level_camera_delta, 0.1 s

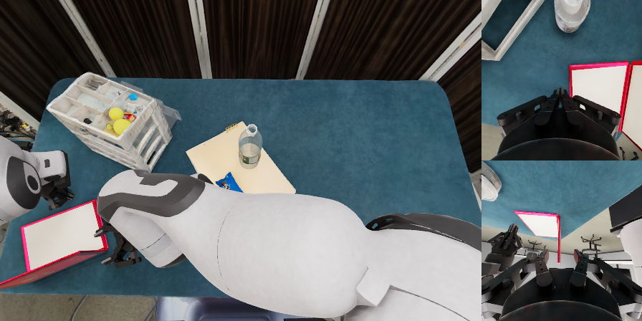R -321 710 53, -80 53 -28, 39 9 -92, 55. L -497 811 203, 2 100 -4, 33 -5 -94, 2. Camera 856, 0 93 35, 100 0 0

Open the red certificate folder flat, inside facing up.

R495499506500502504499 L501500499500500500498
